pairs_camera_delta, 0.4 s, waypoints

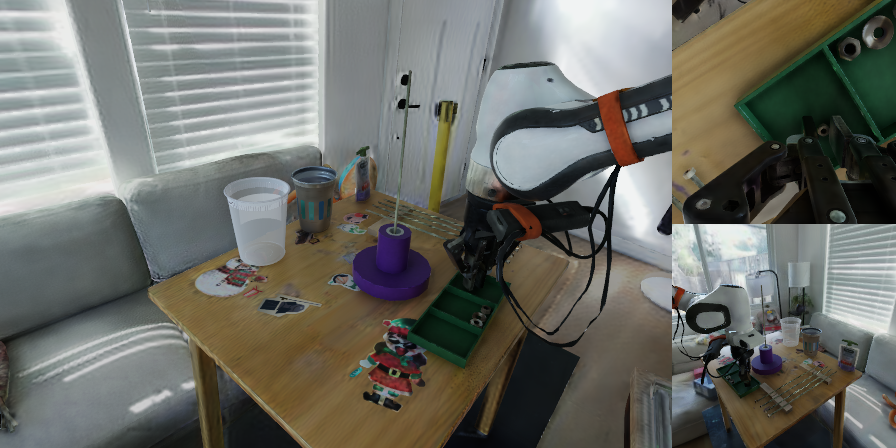R 235 97 670, -1 87 49, -95 14 -27, 17. Camera 424, 2 -88 -48

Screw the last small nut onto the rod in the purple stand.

position x=-2 y=+1 z=+2 rotation rx=-0.5 ry=-0.1 rz=+0.1 grip=+1
